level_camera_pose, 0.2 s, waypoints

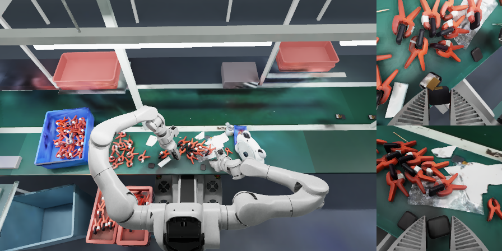R 150 1299 461, -21 88 43, 90 0 43, 41. L -92 1263 477, 27 94 -22, 78 -35 -52, 36. Camera 1367, -1 87 49, 100 1 0
R537825365479588543590500543041 L477816369527594478578465448036

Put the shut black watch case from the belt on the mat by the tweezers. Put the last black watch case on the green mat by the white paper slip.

R537826365479587545590500543038 L476821364526592470575461446034
